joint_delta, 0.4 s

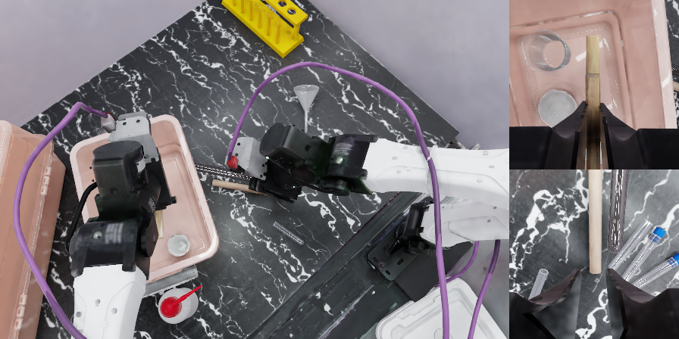R joints 28 80 44 -21 -7 -8, 270 -146 68, 42 35 -84, 62 -78 -1, 26. L joints -36 108 90 -31 -3 -5, 399 26 152, 57 -34 -75, -50 -87 1, 12. Camera 152 6 776, 23 -20 -95, -66 -76 1

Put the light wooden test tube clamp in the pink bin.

R500503501499503500499 L518511338756567567488
